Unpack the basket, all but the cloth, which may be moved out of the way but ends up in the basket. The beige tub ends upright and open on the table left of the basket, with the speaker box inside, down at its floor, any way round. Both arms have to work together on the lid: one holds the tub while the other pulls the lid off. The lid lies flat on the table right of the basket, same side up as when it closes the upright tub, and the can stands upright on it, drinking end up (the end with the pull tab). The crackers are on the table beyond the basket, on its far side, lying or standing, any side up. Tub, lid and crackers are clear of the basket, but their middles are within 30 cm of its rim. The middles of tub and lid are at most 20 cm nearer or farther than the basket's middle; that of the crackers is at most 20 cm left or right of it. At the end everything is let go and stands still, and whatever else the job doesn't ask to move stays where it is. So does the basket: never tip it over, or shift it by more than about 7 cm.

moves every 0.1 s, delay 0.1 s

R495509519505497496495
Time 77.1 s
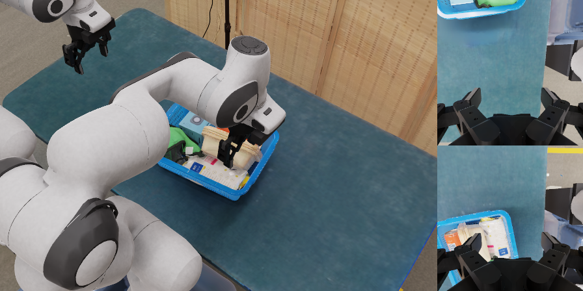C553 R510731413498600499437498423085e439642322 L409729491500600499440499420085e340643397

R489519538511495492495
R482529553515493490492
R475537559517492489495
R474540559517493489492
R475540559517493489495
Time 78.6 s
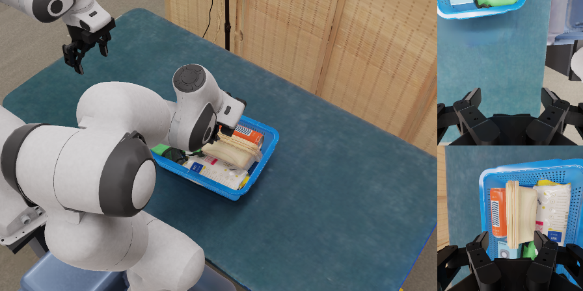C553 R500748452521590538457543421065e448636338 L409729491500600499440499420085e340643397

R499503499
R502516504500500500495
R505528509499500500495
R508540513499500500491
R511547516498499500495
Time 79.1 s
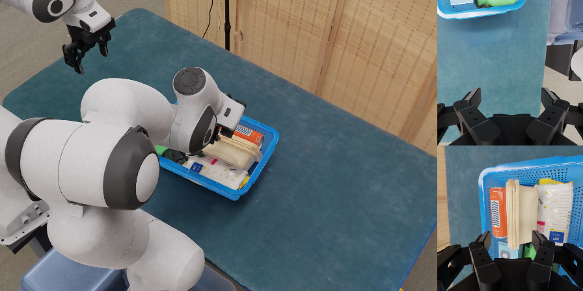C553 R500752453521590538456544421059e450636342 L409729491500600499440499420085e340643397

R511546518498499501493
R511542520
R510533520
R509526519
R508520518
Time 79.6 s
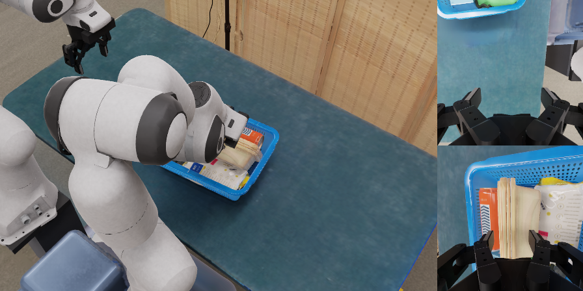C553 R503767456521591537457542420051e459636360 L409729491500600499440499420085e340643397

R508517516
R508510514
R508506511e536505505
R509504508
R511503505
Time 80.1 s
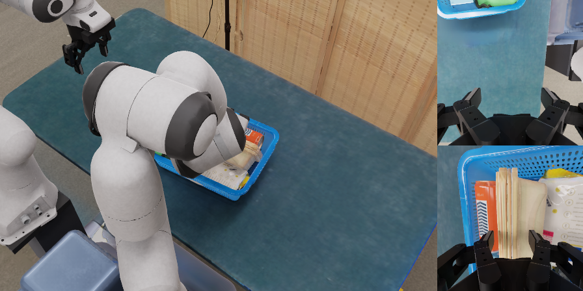C553 R502772459518591538457542420051e470637366 L409729491500600499440499420085e340643397

R511501505498501497500
R510500504498501497500
R510499503498501496500
R510499502498501496500
R509499502498500497500
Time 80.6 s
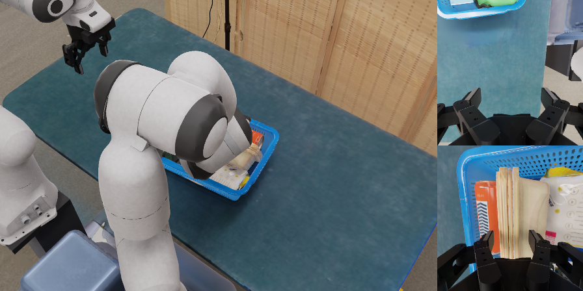C553 R503772460518591538456542421051e474638367 L409729491500600499440499420085e340643397

R506499501
R503500500
hold
hold
R500501499500500500460
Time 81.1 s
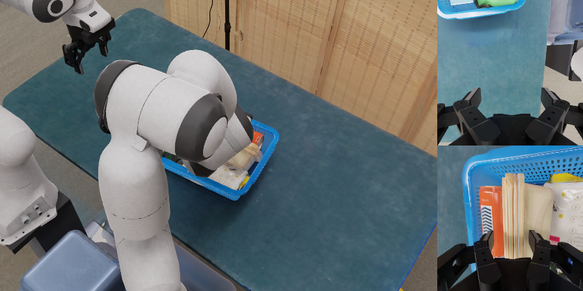C553 R505772461521591537457542420051e474638367 L409729491500600499440499420085e340643397

R499501499500500500460
R499501499500500500460
R499501499500500500462
R500500500500500500470
R500500500500500500473
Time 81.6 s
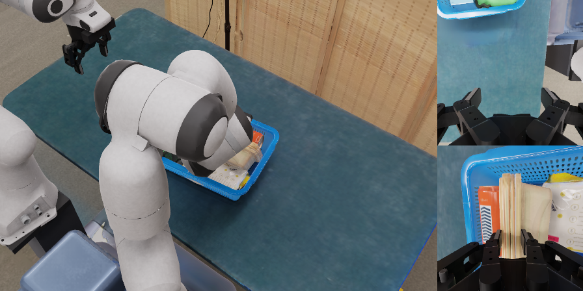C553 R505772461520591537457542420027e474638367 L409729491500600499440499420085e340643397

R500500500500500500473
R500500500500500500473
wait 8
R499495501 L498504505494495498500
R500491499 L498504505494495498500
R499483498498500501490 L496508511487489496500
R498474497497500502490 L495511514482486495500
R498466496495500502490e450491473 L494513517478483495500
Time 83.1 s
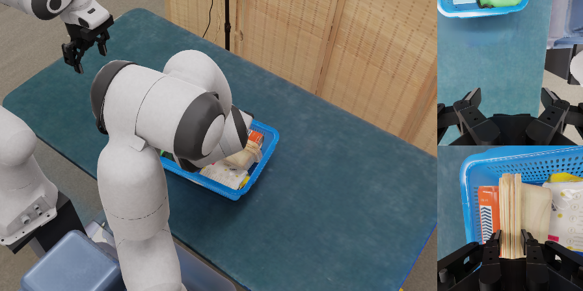C553 R505772461518592535456539419027e472638367 L409730493503600494445496417085e341642400

R497460494492500503490e452491467 L493515520476482495500
R496455493491499504490e457491463 L494515521475482495500
R495456492489499506490 L495515521474482494500
R495462493489498507490 L496514522474482494500
R496467493489499507490 L496514522474483494500
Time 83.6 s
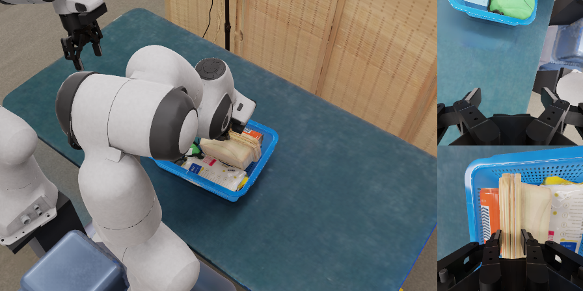C553 R504764460513596523453526416027e462636362 L405735499515594470464477409085e348637414

R497471494488499508490 L495514523475483494500
R499459499490499507490 L495514523475483493500
R499447502492499507490 L495513523475483493500
R497438504493499507490 L495513524475483493500
R495433504493499507490 L495514524476484493500
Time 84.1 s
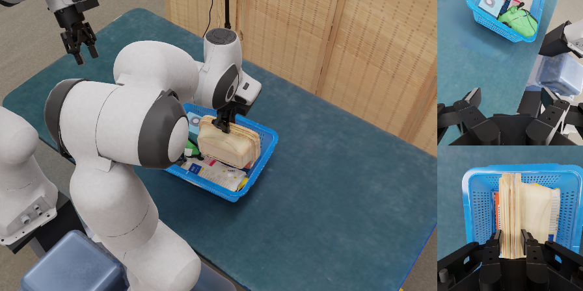C553 R504753457506600506452508413027e459635358 L403739506533580450483453413085e357635432

R482443516495497506490 L495514525476484493500
R471454527497495506490 L495514525476484492500
R454473544499492505490 L495515525476483492500
R442487555500491505490 L495515524476483492500
R435497564500491504490 L496517522476483493500
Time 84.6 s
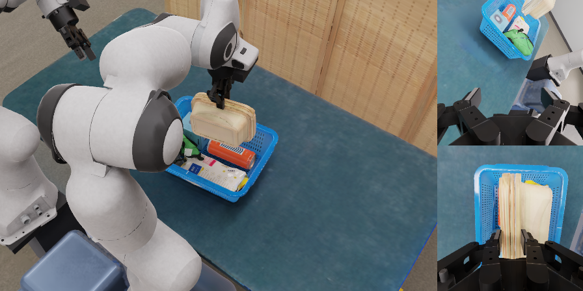C553 R498735464503600500457501410027e458635357 L401743513552561440496432427085e365639451

R434501568500491504490 L498518521476483493500
R438502570499491503490 L502520518475482493500
R441500570499491503490 L504521515475482493500
R443499571499491503490 L507523511475482493500
R443499572499491502490 L509524509475482493500
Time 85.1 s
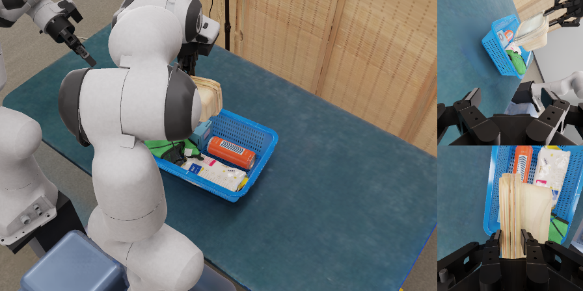C553 R474735486502600501469501405027e463638371 L401750518571539441504414449085e368647468

R442499572499491502490 L512526506475482493500
R440499573499491502490 L515528503475483493500
R442503569499491503490 L517529500475482493500
R445507566499491503490 L519530497475482492500
R453516558499493503490 L519530495475481492500
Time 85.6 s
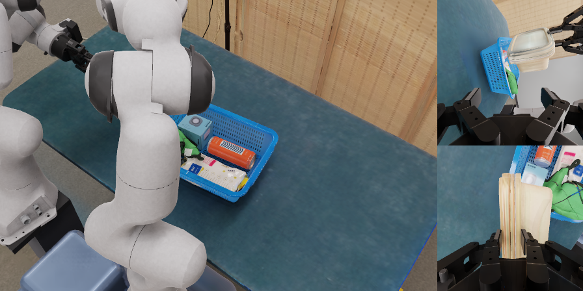C553 R454735509503600501482501402027e468648392 L405760519585517451505403476085e369657480

R459523552499495503490 L519530494475481492500
R466531545499497503490 L513520495482486494500
R470536539499497502490 L507510497488492495500
R473539535499497502490 L503501500494496497500
R474540533500497501490 L501496503496497498500
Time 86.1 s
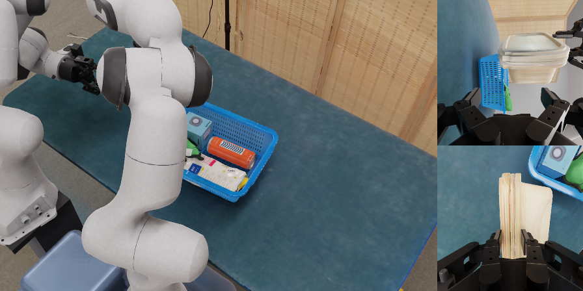C553 R441746524501600500489500401027e467661408 L410770517593502464502400497085e370665488

R480526526 L501494503497498498500
R486512519 L501495502497498498500
R492500514 L501496501
R496492510 L501498501
R497490508
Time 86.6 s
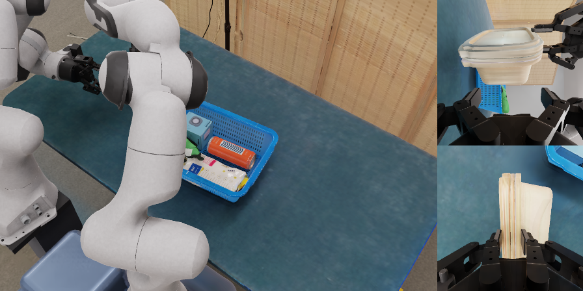C553 R436757530501600499491499400027e465671416 L410769518594500466500400500085e369665488

R497492506
R496495503
R496499501
R497501500
R498502499
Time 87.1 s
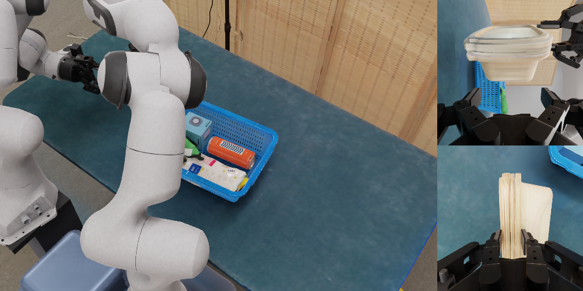C553 R435754532501600500491501400027e464671416 L411769518594499466500400501085e369665488

hold
hold
hold
hold
hold
hold
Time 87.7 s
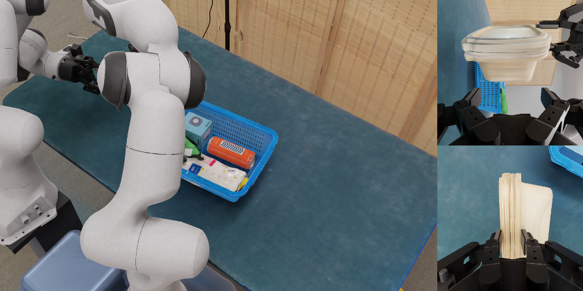C553 R435755531501600500491500400027e464671417 L411769518594499466500400501085e369665488

hold
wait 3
L504501499
L508502498
L513503497
L515504497501501500500
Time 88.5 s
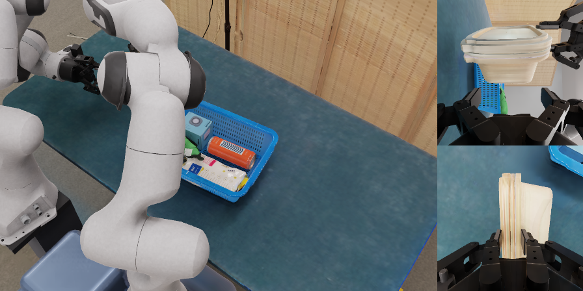C553 R435755531501600500491500400027e464671417 L411768518594499466499400501085e369665488

L517505496
L517506496501501500500
L517507497
L516507497
L516508497
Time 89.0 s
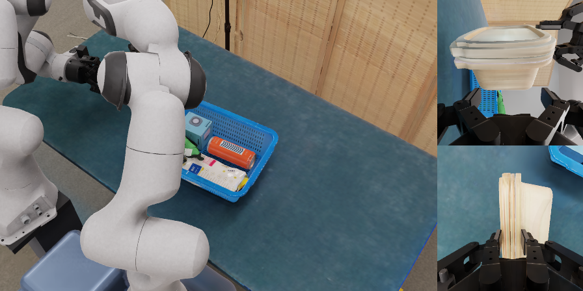C553 R435755531501600500491500400027e464671417 L416768517594496466496400502085e371665488

L516507498502500502500
R498500499 L514507498502500503500
R496500499 L512506497502501503500
R496500499 L509505498502501503500
R496500499 L507504498502501502500
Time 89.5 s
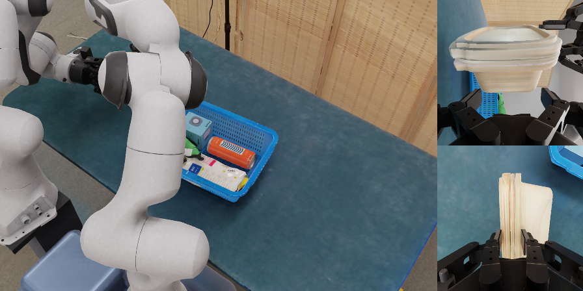C553 R436755532501600500491500400027e464671417 L419769517594496466496400502085e372665488

R496500499 L507504499
R497500499 L506503499
R498500499 L506503500
L505502500
L504501500
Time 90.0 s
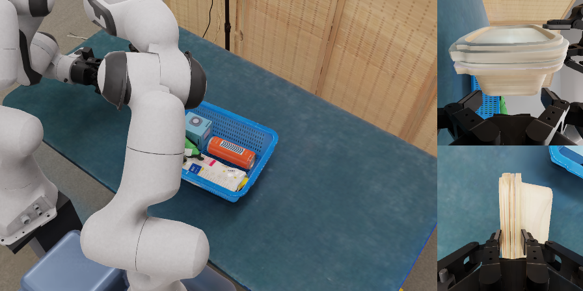C553 R435755531501600500491500400027e464671417 L420770516594497466497400501085e372665488

L503501500
L502501499
L502501499
hold
R498499500
R498499500
R498499500 L501500499500500500460
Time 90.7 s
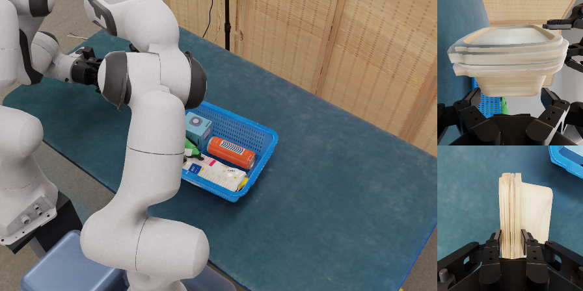C553 R436755531501600500491500400027e464671417 L421770516594498466498400500085e373665488

R498499500 L501500499500500500460
R497499500 L501500499500500500460
R497499500 L501500499500500500460
R497499500 L501500499499500500460
R497499500 L501500499500500500460
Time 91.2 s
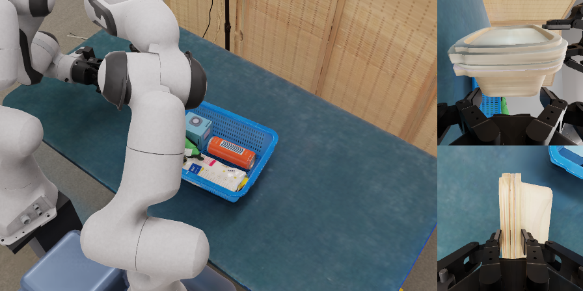C553 R436755531501600500491500400027e464671417 L421770516594498466498400500082e373665488

R497499500
R497499500
R497499500
R497499500
R497499500
R497499500
R497499500
R497499500
R497499500
R497499500
R497499500
R497499500
R497499500
R497499500
R497499500
R497499500
R497499500
R497499500500500501521
R497499500500500501521
R497499500500500501521
R502500501500500500514 L499498499
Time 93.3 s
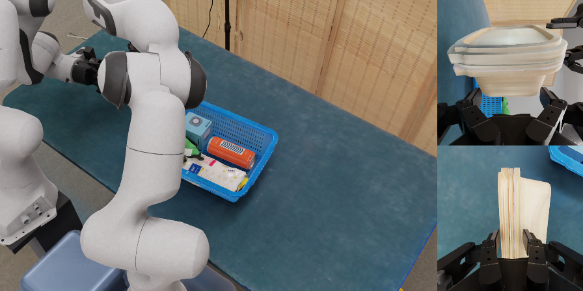C553 R433754531499600500491500400039e464671416 L422770516594499466499400499081e373665488

R510502502500500499506 L495496500
R513504502 L492496502
R513504502 L492496502
R509504501 L492496502
R505503501 L494496501
